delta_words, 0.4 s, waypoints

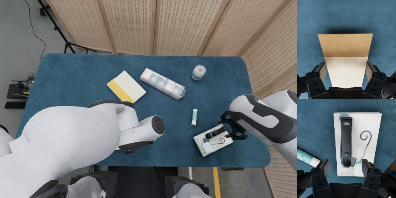R 385 729 145, -22 97 -9, 39 0 -92, 54. L -111 823 98, -49 87 -7, 15 0 -99, 64. Camera 858, 2 92 38, 100 -2 0

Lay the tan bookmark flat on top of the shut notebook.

L left 8 up 17 near 7 tipaway 0 close 10
